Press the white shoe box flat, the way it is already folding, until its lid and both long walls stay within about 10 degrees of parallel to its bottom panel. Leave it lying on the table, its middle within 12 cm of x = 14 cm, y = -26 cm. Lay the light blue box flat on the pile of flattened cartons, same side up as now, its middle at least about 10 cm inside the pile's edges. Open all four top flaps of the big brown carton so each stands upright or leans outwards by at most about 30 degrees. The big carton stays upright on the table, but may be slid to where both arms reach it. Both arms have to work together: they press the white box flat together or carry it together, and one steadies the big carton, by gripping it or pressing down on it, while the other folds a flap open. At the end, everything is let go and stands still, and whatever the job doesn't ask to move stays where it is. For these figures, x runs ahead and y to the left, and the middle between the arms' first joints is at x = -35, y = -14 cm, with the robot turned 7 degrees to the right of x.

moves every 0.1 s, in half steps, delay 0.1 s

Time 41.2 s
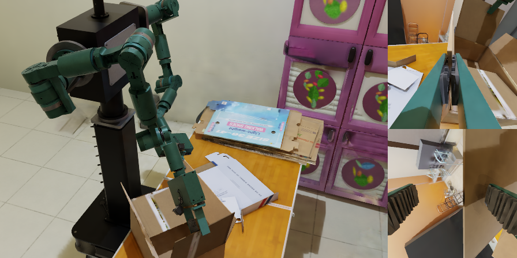C535 R505722434533570436467572561080e461602476 L491748537541528413418470452004e476721672

R502502493
hold
hold
R488500526511500507500
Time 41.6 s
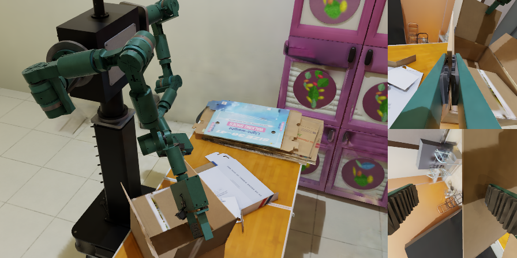C535 R506722431534569436467572561080e460601474 L491748537541528413418470452004e476721672

R474502552521500511500
R460498583531500514500
R446500603539500520500
R445510610547502523500
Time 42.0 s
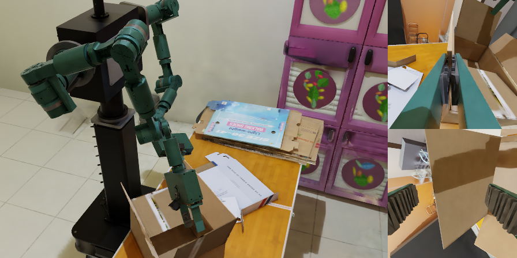C535 R499723444525583450460556573080e457596474 L491748537541528413418470452004e476721672

R448522607548502525500
R457548591551502524500
R466572574554502525500e488566393
R466584564553504527500
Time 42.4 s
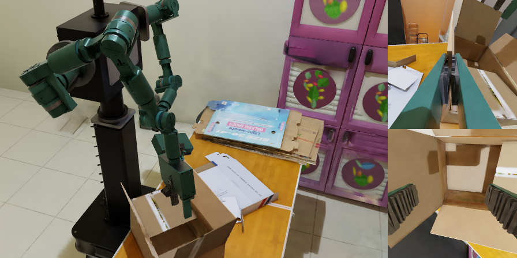C535 R489731466508598484451518585080e452595469 L491748537541528413418470452004e476721672

R466590564553506529500
R466592559553506529500
R467590561553504527500
R464588558548502527500
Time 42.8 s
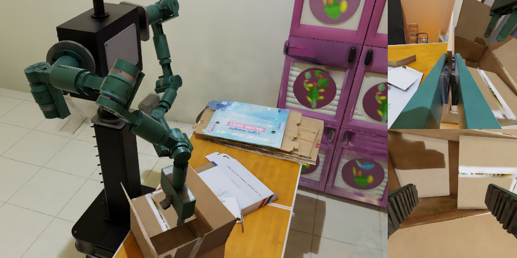C535 R482749479487596523453473584080e451621448 L491748537541528413418470452004e476721672

R464590558549504529500
R476584545532504518500
R479574531514502510500
R481564530511500507500
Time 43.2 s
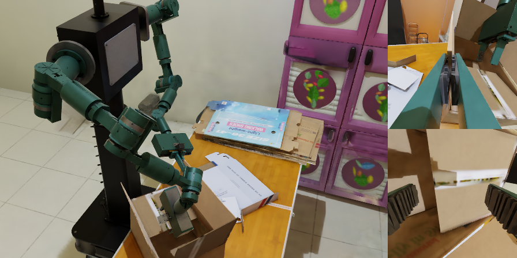C535 R476769490473583550461444573080e453651447 L491748537541528413418470452004e476721672

R479556535511500507500
R478536534509500507500
R483518530510500505500
R493476515505500502500
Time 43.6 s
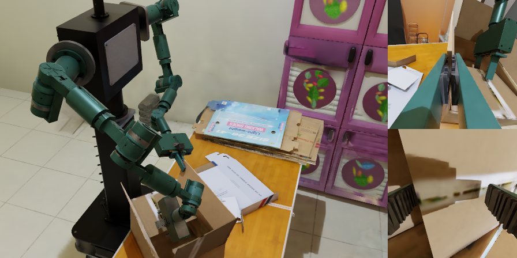C535 R472777496470578555463437569080e454660450 L491748537541528413418470452004e476721672

R500440504
R503410501
R501394504
R495390515
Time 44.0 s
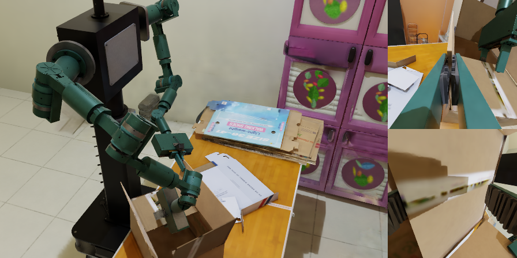C535 R471763497469577556464436568080e452650446 L491748537540528413417471452004e476721672

R490390525
R487398535e469428475
R480404544e469434479
R470412556
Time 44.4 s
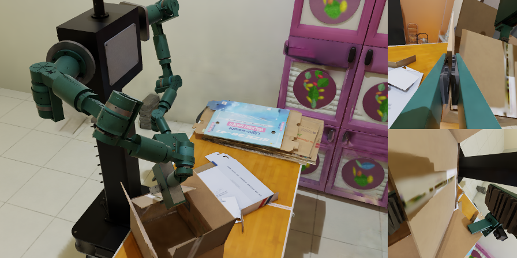C535 R468741504469577556464436568080e447633441 L491748537540528413417471452004e476721672

R467420566
R462436576
R458452584
R450470591
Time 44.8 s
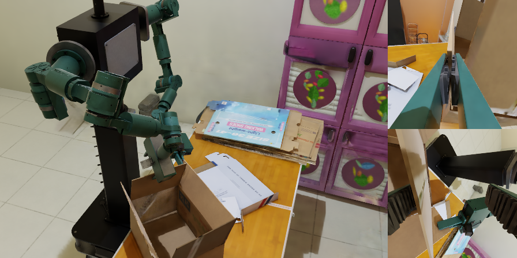C535 R460726519469577556464436568080e445621442 L491748537540528413417471452004e476721672

R453484592
R461496574
R470504556
R485504529
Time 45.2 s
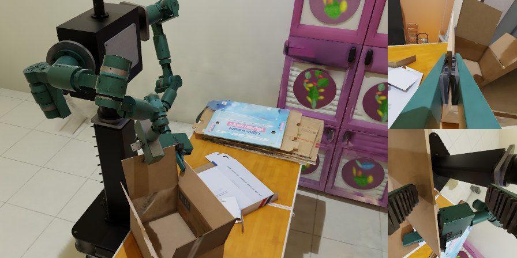C535 R450723537469577557464436568080e450615449 L491748537540528413417471452004e476721672

R496500506
hold
hold
R507478491 L500500500500500500514
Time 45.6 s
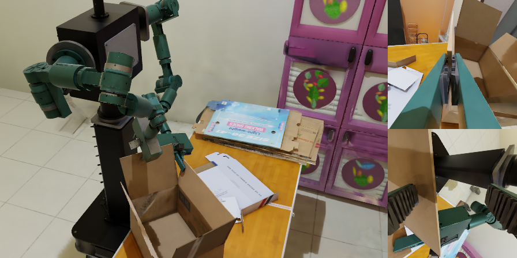C535 R449723539469577556463436567080e450614450 L491748537540528413417471452004e476722672

R514456480 L500502500500500500514
R518438468 L491494521500500500509
R520428461 L481486541
R514432439 L477486560e505518554
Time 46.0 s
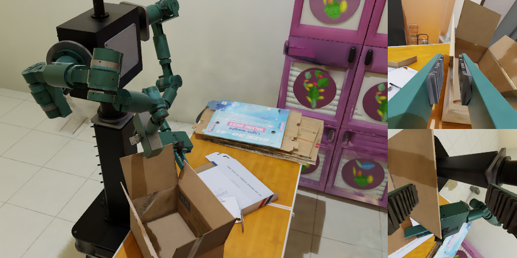C535 R451713534469577556464436568080e444610446 L490746540541527413418470452017e477722675

R503442422 L477484570e507518559
R500458432 L495480585502500499515
R500472447 L514476595502500499515
R501486474 L516480577500500500515
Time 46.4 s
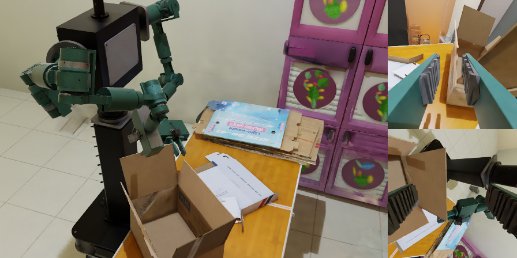C535 R452702520469577556464436568080e432607438 L488741556541527413417470452028e478726688

R500496494 L513490559500500500507
L509496529
L503500508e491502510
Le489502504
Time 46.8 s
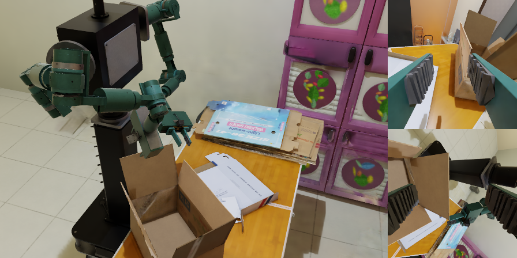C535 R452701517469577556464436568080e429606437 L491739567542527413418470451039e480727699

hold
hold
hold
hold
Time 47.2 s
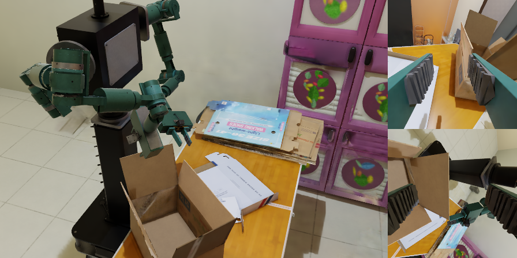C535 R452701517469577556464436568080e429606437 L491739567542527413418470451039e479728699

hold
hold
hold
hold
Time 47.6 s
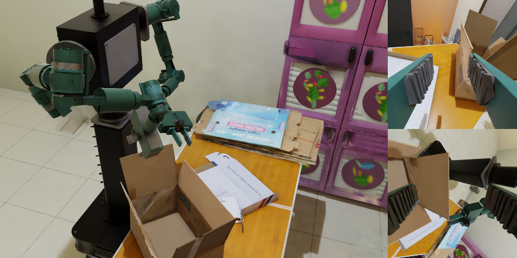C535 R452701517469577556464436568080e429606437 L491739567541527413418470451039e479728699

hold
hold
hold
hold
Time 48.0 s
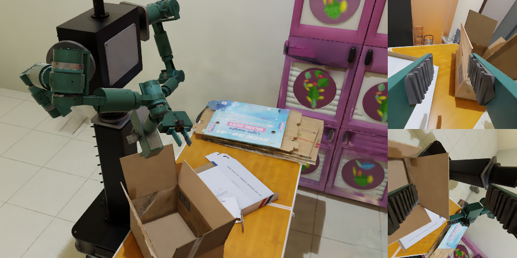C535 R452701517469577556464436568080e429606437 L491739567541527413418470451039e479728699

hold
hold
hold
hold
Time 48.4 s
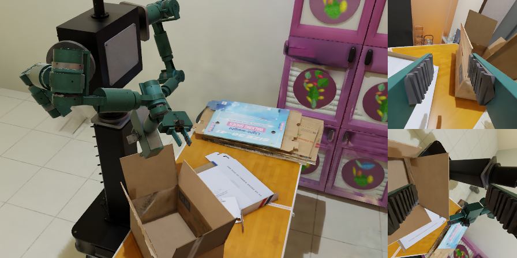C535 R452701517469577556464436568080e429606437 L491739567541527413418470451039e479728699

done
